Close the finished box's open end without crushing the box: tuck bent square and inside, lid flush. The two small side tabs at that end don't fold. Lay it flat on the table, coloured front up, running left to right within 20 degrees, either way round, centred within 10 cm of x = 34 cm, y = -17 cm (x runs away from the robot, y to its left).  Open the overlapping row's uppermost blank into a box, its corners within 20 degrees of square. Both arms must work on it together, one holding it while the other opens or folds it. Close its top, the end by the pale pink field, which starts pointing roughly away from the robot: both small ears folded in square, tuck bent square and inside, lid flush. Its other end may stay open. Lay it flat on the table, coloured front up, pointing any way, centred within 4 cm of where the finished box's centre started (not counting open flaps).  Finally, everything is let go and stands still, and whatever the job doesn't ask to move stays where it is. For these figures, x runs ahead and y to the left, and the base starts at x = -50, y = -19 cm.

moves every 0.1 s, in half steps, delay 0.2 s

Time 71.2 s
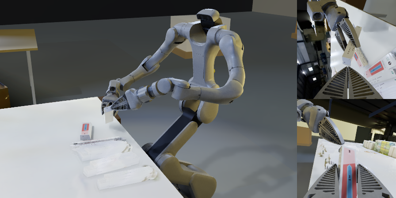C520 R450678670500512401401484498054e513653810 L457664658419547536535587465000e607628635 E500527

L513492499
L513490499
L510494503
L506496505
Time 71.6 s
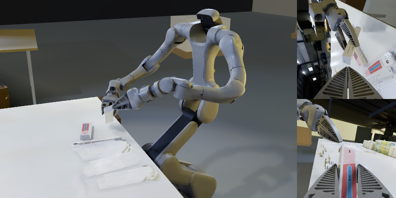C520 R450678670500512401401484498054e513653810 L459663656419547536535587465000e609627635 E500527

L502496507
L501494506
L501494506
L500496503
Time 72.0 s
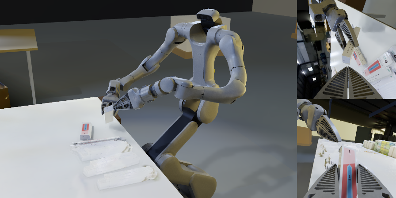C520 R450678670500512401401484498053e513653810 L460662656419547536535587465000e609627635 E500527

hold
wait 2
R484502525503500500490 L508490496
R468504551507502500490 L515482493
R454504563507504500490 L519482494
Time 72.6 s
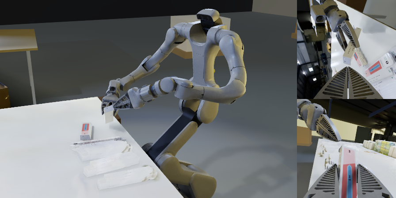C520 R450678671501512401401484497053e513652811 L460661656419547536535587465000e610627635 E500527

R457508563508502499490 L519484494
R454510563510502500490 L520482493
R453508565510504500490 L520482493
R453508565510504500490 L520482493
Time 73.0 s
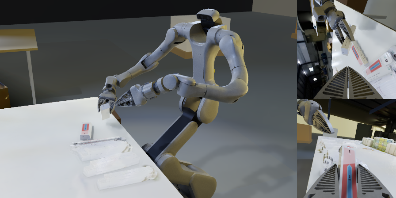C520 R443678682500517401401484497053e511649816 L464657655419546537535587466000e612625634 E500527

R455510566511504498490 L519482491
R453508565510504497490 L519482491
R453510565510504500490 L514492495
R451508564510504500490 L506500499
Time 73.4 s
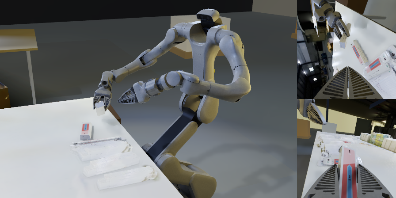C520 R434679695498523403401485498053e508645820 L467653653419546537535587466000e615624633 E500527

R451504564510504500490 L502504501
R450504562510504500490
R450504562511504498490e484486498
R450502562511504498490
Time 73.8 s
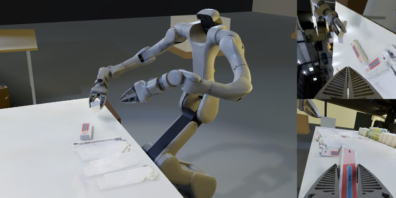C520 R426682707497530405401485498053e505641823 L468652653419547536535587465000e616623633 E500527

R452508562513504499490
R451510564513504502490
R451508561512504501490
R452510559514504501490
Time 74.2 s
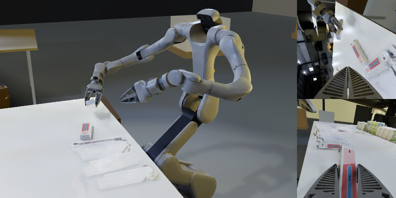C520 R417683719496538408401486499053e502638823 L468652653419547536535587465000e616623633 E500527

R451510561514504501490
R451508561516504499490
R450510558517506500490
R448512558519506501490
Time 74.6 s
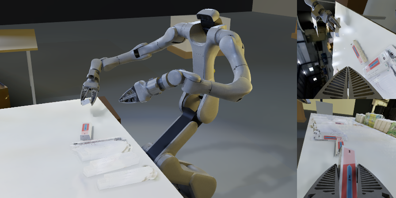C520 R409686732494547412401487500053e497635821 L468652653419547536535587465000e616623633 E500527

R451516561520506500490
R450518552524508500490e470468490
R454522546527508500490
R457512538522508501490
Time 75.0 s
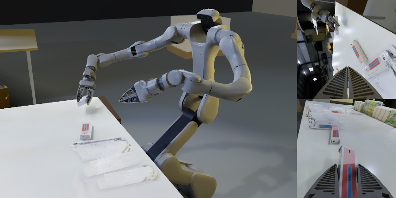C520 R401691743492559420401487501053e492631818 L468652653419547537535587465000e616623633 E500527

R469516519522508501490
R481526509523506499490
R489522502520504500490
R490508500512504501490e494484508
